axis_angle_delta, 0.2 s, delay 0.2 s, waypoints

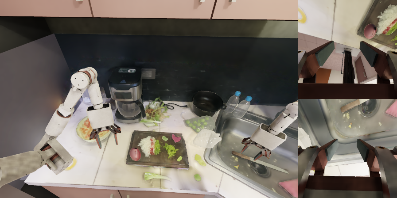R 436 -505 221, 0 0 -100, -70 -72 0, 48. L 421 181 326, -25 -8 -97, 28 -96 0, 63. Base. Camera 112 1 843, 77 0 -64, 1 -100 0

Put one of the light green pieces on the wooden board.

right position: 1.5 10.5 -0.9; rotation: 0.05 0.00 1.00 33.8; gripper: 4.9
left rotation: 0.33 -0.69 -0.64 0.2; gripper: 6.4
base: 0.0 0.0 -0.1
